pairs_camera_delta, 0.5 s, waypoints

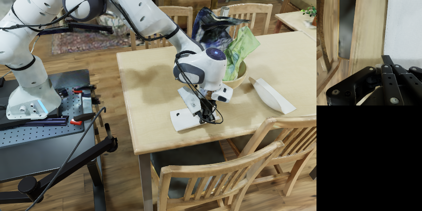R 189 67 1049, 0 69 72, -34 -68 65, 1. Camera 835, 0 -71 -71

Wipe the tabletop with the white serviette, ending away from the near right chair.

position x=-45 y=-37 z=+51 rotation rx=-1.1 ry=+1.2 rz=+0.6 grip=-1
